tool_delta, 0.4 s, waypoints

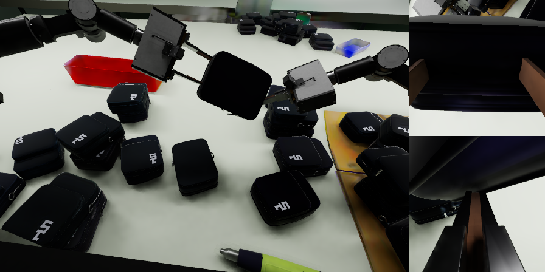R 175 351 466, -86 50 11, 9 -6 99, 0. L -2 257 475, 89 46 -4, -39 70 -60, 61. Base. Head 6 47. Camera 612, 0 73 68, 100 0 0

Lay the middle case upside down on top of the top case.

R504499500500501500500 L499502502501500441499 B500500507
